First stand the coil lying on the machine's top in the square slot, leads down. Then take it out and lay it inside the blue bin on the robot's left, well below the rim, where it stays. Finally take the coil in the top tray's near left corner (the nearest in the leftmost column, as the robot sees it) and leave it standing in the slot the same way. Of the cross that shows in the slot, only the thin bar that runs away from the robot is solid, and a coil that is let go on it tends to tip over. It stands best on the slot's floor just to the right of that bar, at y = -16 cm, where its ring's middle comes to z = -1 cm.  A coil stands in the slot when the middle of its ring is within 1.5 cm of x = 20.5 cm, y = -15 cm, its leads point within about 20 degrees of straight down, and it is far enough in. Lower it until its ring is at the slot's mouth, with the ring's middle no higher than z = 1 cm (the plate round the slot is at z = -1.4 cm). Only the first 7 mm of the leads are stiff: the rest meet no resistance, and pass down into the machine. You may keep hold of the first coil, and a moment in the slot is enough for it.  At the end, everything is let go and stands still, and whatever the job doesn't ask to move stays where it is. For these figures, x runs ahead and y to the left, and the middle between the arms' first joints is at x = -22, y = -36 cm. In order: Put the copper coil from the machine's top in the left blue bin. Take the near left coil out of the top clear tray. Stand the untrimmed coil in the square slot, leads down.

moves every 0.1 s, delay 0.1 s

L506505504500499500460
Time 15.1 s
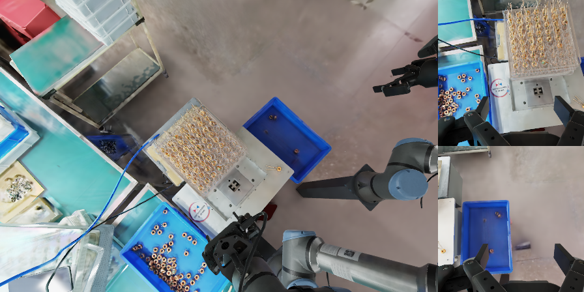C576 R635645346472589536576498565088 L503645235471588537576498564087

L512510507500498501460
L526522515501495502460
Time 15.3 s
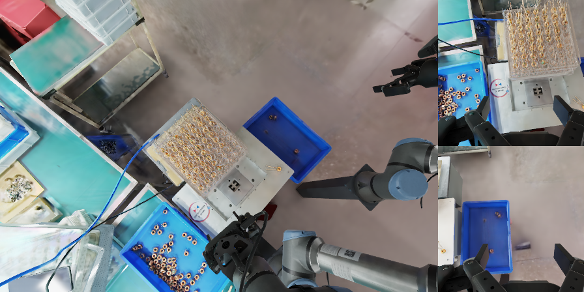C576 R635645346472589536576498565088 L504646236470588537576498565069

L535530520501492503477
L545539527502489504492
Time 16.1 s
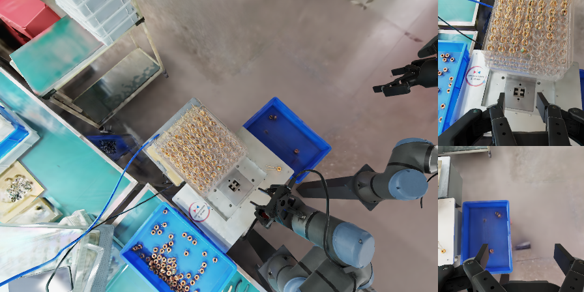C576 R635645346472589536576498565088 L539676257449581528550502587046

L549545528502486505500
L549545528502486505500
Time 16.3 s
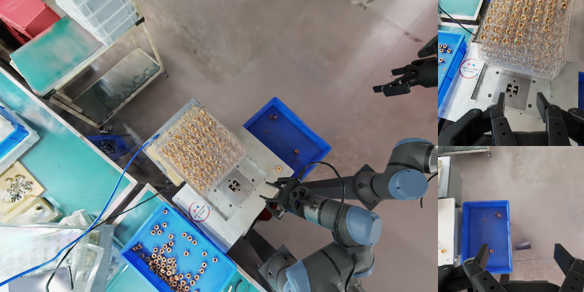C576 R635645346472589536576498565088 L546682261445580525544502590046

L549546527502485505500
L547546527502485505500
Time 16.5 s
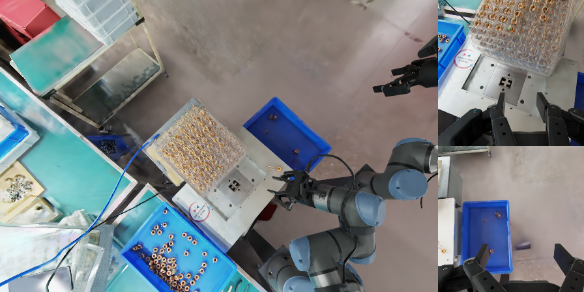C576 R635645346472589536576498565088 L557693267439577519533502594046

L546545528503485505500
L545547527503486505500
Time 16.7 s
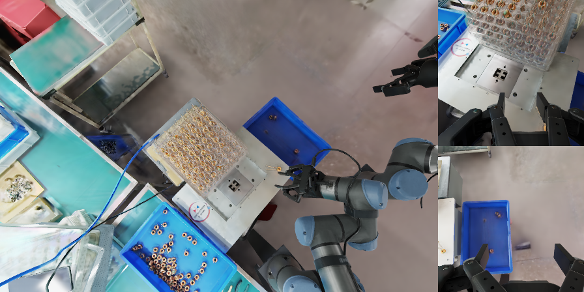C576 R635645346472589536576498565088 L563700271436576515526502597046

L544549526502486505500
L539550524502489504500
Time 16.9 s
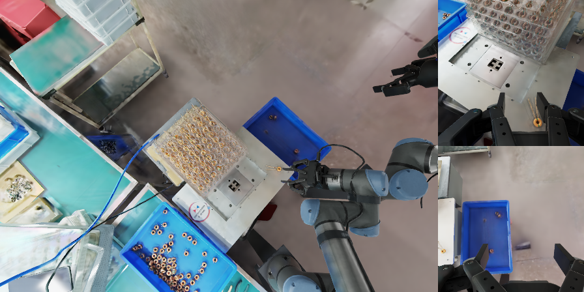C576 R635645346472589536576498565088 L572709276433573511517501599046

L535550523502490504500
L525545518501494502500
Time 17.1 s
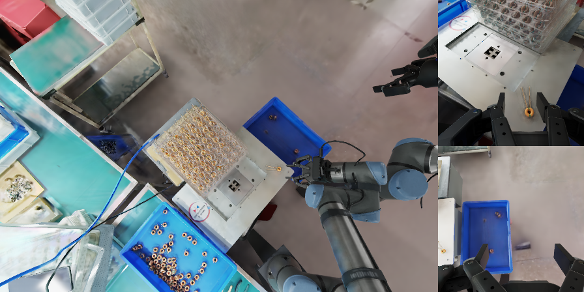C576 R635645346472589536576498565088 L578718280431572507511500599046

L517540514500496502500
L506529508
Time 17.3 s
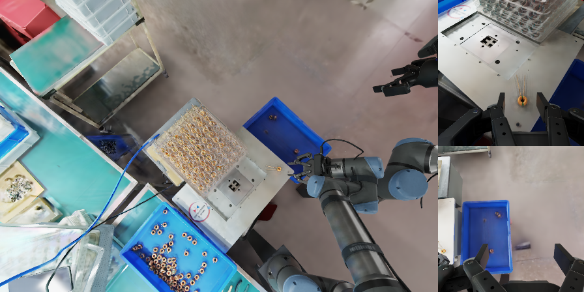C576 R635645346472589536576498565088 L581726283430571505508501600046

L502522505
L499510502
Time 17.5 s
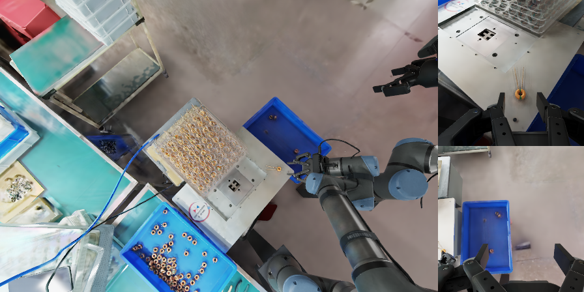C576 R635645346472589536576498565088 L582730284429570505507500600046

L499505500
hold
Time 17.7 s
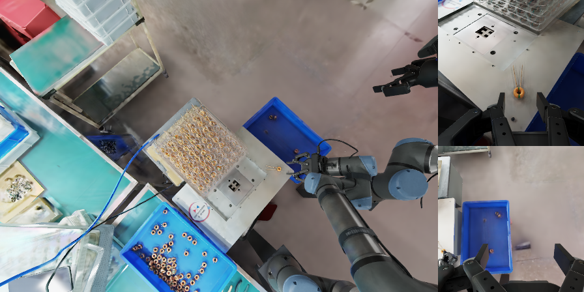C576 R635645346472589536576498565088 L582731284429570505507500600046

hold
L494507500
L488513501
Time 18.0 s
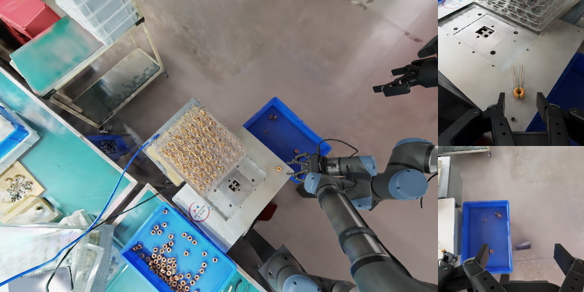C576 R635645346472589536576498565088 L581732284429570505507500600046

L484519501
L484519502
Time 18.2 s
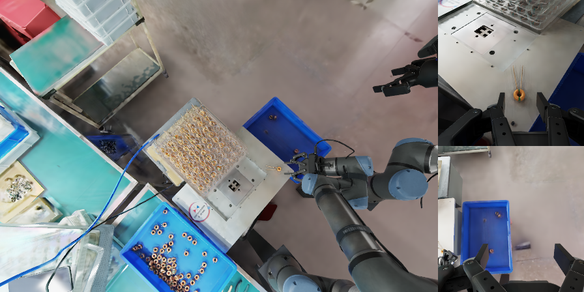C576 R635645346472589536576498565088 L579735285429570505507500600046

L488516501
L491512501
